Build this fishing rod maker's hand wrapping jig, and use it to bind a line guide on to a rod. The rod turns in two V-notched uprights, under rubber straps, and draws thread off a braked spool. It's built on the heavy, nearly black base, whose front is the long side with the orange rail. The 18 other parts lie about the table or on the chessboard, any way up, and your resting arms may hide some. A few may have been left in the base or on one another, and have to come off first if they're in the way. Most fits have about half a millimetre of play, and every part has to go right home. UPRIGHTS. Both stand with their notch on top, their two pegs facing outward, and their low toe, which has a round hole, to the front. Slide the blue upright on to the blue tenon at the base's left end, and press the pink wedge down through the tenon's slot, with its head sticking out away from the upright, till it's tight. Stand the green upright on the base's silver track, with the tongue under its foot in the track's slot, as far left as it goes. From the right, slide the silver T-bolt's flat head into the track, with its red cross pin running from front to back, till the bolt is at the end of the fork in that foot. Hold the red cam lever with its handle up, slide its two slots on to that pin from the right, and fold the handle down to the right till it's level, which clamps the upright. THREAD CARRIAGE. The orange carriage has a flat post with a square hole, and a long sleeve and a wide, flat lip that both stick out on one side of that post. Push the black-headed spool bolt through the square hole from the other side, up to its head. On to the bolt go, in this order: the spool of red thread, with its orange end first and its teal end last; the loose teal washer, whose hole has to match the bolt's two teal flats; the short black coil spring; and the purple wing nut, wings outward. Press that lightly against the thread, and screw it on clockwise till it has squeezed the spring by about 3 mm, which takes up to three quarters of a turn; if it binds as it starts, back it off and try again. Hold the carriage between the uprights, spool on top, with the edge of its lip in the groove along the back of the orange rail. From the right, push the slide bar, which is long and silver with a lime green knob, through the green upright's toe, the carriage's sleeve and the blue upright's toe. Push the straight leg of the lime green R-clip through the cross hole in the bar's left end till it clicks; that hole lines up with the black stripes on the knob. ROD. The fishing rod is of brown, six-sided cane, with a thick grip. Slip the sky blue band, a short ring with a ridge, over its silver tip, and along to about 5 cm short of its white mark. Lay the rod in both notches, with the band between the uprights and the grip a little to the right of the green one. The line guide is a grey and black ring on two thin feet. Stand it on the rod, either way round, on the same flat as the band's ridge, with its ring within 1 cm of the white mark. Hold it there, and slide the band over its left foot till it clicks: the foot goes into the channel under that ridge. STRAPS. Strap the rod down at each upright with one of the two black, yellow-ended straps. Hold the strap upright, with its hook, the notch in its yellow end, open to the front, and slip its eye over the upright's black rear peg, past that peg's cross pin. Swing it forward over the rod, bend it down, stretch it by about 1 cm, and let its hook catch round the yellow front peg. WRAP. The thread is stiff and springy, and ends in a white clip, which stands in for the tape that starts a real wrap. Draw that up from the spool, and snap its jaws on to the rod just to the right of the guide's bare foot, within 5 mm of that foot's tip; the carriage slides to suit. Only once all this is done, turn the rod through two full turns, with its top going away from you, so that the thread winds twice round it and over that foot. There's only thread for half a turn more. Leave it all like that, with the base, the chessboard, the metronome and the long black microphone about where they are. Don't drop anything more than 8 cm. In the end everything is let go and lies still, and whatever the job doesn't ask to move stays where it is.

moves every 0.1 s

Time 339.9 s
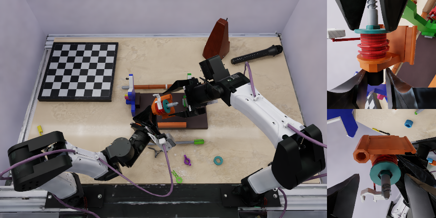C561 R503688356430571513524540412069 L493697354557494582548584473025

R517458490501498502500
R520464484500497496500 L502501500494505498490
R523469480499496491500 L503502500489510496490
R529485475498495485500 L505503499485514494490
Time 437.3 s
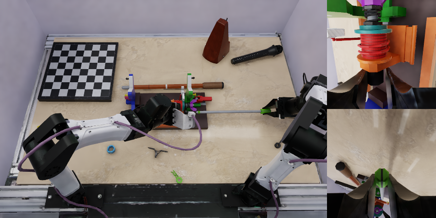C561 R598728369476592530500531405018 L505715368552561560499570429025

R506502518506499501490
R505500518506499501490
R505500518506499501490
R505500518506499501490
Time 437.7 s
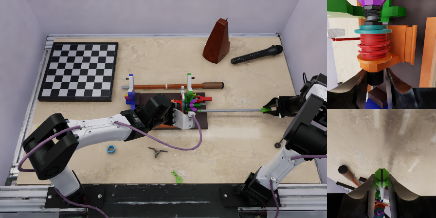C561 R600730371476592531500532405018 L505715368552561560499570429025

R504500516506499501490
R502498513506499501490
R501496511505499501490
R501496510505499501490
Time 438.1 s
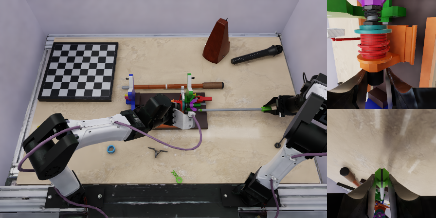C561 R600731372476592532500533405018 L505715368552561560499570429025

R500496510505499501490
R500496509505499501490
R500496509504500501490
R500497506503500501490
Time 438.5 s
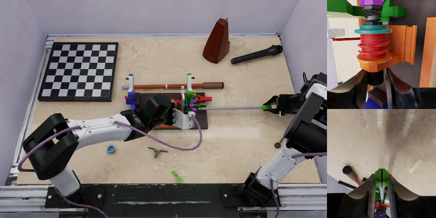C561 R600730374476591534501536407018 L505715368552561560499570429025

R500499504
hold
hold
hold
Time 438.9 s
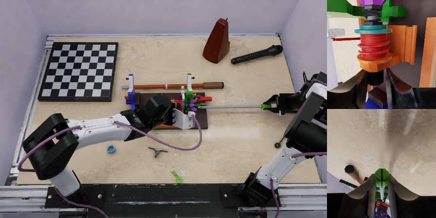C561 R600729375475590536500537407018 L505715368552561560500570429025

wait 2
R497504498 L500505498501500501490
R493507498 L500510498
R493507498 L500511497
R490510496 L497513498501500501490
R489511493 L497512498
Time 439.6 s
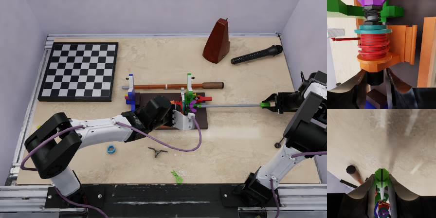C561 R599730377476590537501538408018 L505718368552561560500570429025

R489512492 L497510499503499500490
R491510492 L499507499
R494507493 L499507499
R496505493 L499507499
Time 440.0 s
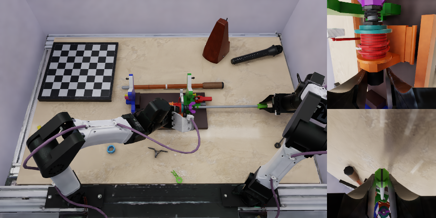C561 R597732376475590537500538407018 L505720368552560561500571430025

R497505492 L499509498
R496505491 L499509497
R497503492 L499507497
R499500496 L499504498
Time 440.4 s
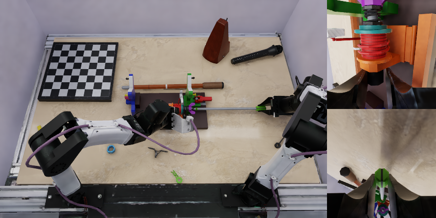C561 R596734375474590535500536407018 L505722368552559561501571430025

R501497499 L499501498
R501497500 L499501498
R501497500 L499502497
R501498500 L499502498
